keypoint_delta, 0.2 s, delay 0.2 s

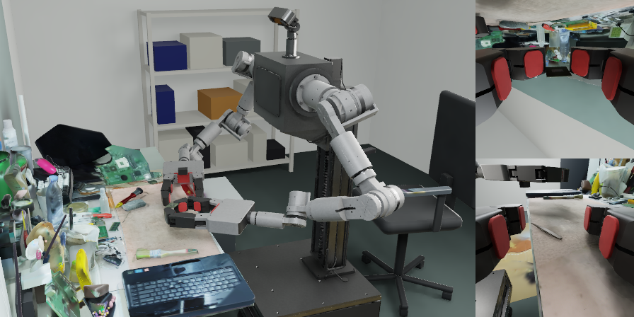R -217 818 1770, 8 13 -99, -100 2 -7, 106. L -236 753 1545, -95 5 32, -32 -6 -95, 6. Base. Camera 850, 0 34 94, 100 0 0

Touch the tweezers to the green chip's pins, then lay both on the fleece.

R499504499495500500504500500 L500500500502500505498499494 B500500500
